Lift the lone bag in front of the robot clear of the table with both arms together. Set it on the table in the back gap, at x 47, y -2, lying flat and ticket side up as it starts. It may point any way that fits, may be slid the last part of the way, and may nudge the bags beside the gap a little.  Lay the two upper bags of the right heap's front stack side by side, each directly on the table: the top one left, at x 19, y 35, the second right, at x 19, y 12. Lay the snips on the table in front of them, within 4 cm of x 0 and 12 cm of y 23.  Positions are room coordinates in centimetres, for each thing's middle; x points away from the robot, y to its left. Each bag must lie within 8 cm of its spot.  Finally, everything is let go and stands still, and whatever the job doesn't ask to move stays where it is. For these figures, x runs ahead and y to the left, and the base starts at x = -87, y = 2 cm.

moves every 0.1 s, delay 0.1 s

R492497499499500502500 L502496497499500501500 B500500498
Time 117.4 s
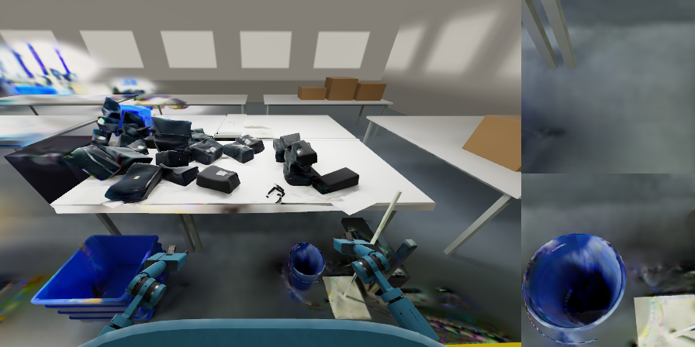C533 R606696386503569572600500496072e611654257 L396703373500565576600501499073e392657240 E500534

R484494498498499503500 L503493494499500503500
R466486497496499507494e506496512 L509485488498500506500
R452480495493499510494e505494519 L513479481496500508500
R447477495492499511492 L516476479496501508500
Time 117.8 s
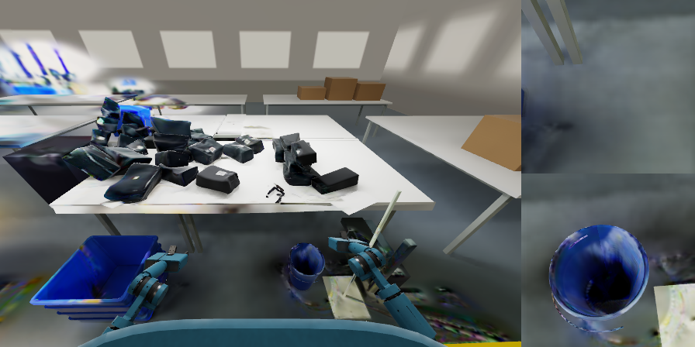C533 R593691384496574567599510495068e609653261 L399698368495568573600509499073e396658239 E500534

R442476496493499512494 L517475478496501509500
R439475496493499512492e480494525 L517474477495500509500
R440475495492499512494e480492527 L517474478495500509500
R441475495491498511492 L517474479495501509500e512500504
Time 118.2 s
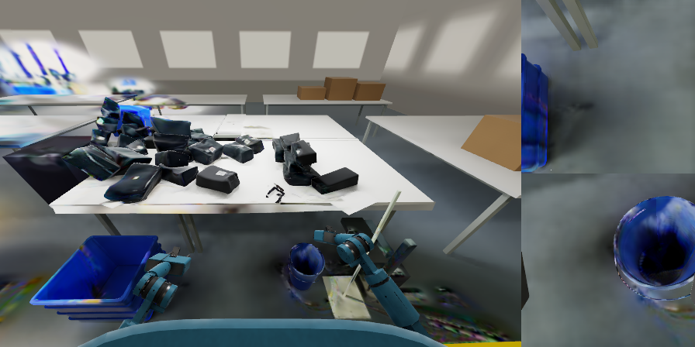C533 R569682382482580557596527492059e601650271 L407687358486572568597523496073e405658238 E500534

R440475495491498512493 L518474478495501508500e508500507
R439475495492498512491 L517473478496500509500
R440476495492498511494 L517473479496500509500
R440476494491498511492e481476522 L518474479495500508495e510489510
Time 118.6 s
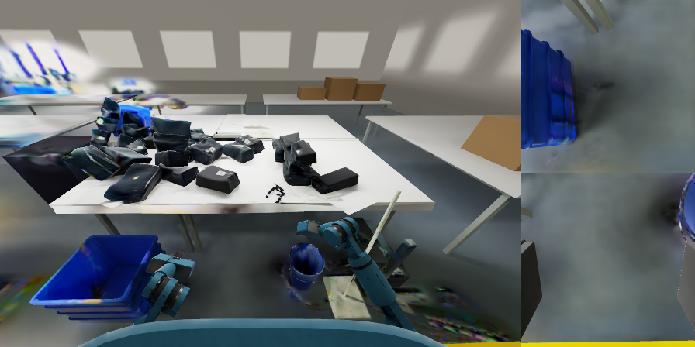C533 R544672379468583546590542489049e589645281 L414677348476575562593536492073e411658240 E500534

R440475494491498511494e485475523 L518474478495500507495e505489514
R442474494491498509492 L516471479495501509500
R440475494491497509493 L518473480495501508500
R440475493490497510491e482478525 L517473479495500507500e520495521
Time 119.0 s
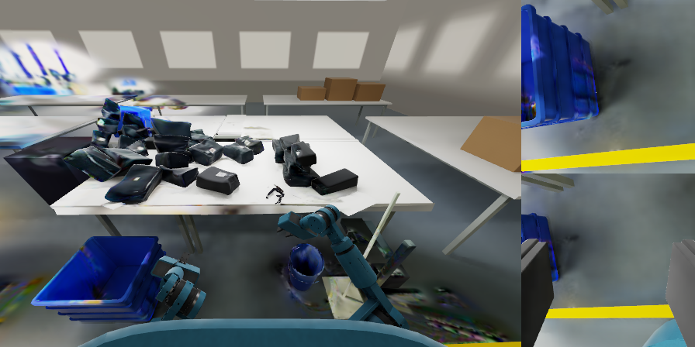C534 R521667372455583533583553483040e582640285 L424670335468576556588547487069e419659242 E500534

R441475493490498510494e487476526 L517473479494500508500e519494524
R443476494491497508492 L518472480495500508500
R440476493490497509494 L519473480495499507500
R440475493490497509492e480470522 L518474479494499507500
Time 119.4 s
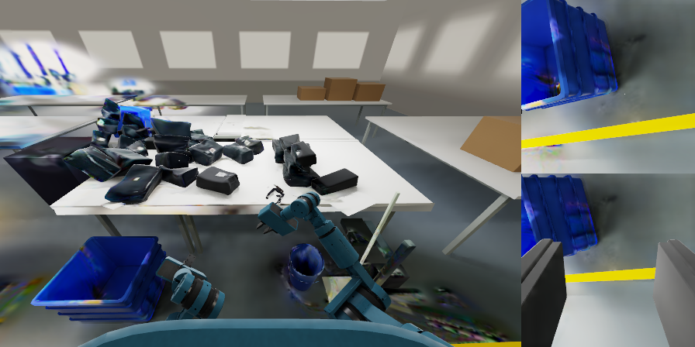C534 R496658369443580519576561475031e573629295 L431660325458577549581556483069e429656250 E500534

R440475493490496509493e485467524 L518473479495500507500
R446478494491496507492 L517474480495500507500
R447478494491497507494 L517476481495499507500
R463484496494498504495 L512482487497499504500
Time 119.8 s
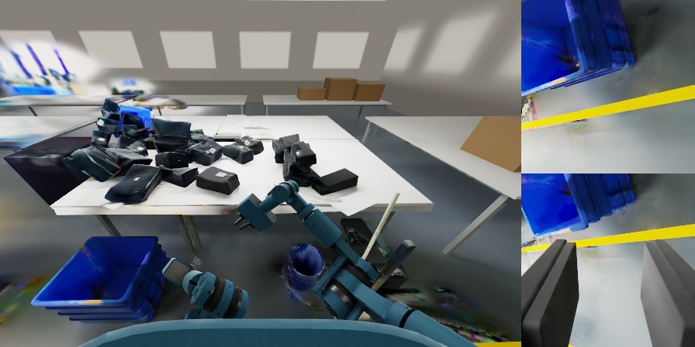C534 R471648366432573505568566468021e566617304 L438649315449575542574563478069e439652255 E500534

R479490498497498502500 L507488493498499502500
R490495498 L503494497
R498498500 L501497500e501496498
Le501497495
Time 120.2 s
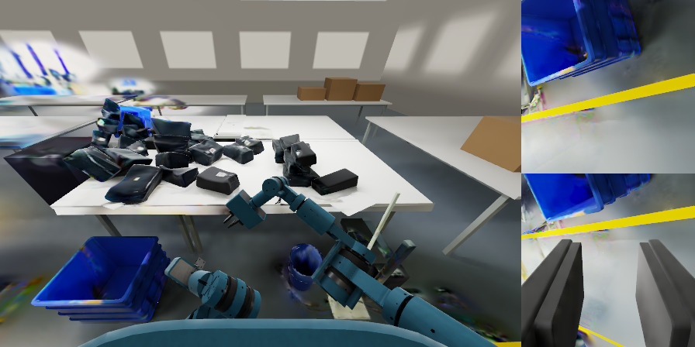C534 R466646366431572502567566466019e565609308 L439646314448575541573564477069e442649259 E500534

Le501497495
Le501497495
R500499498 Le501497495
Le500498495
Le500498495
